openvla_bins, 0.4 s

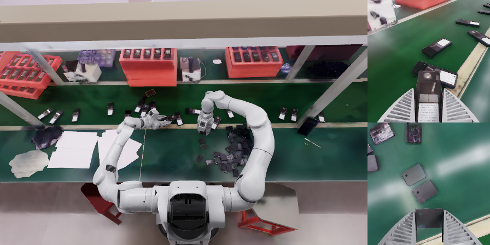R 138 68 1356, -1 57 82, -93 -30 20, 46. L -120 -18 1414, 63 -9 77, 61 67 -42, 48. Camera 1269, -3 -50 -86

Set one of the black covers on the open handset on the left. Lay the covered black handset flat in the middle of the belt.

112 124 123 130 143 156 73 141 146 114 129 144 156 72
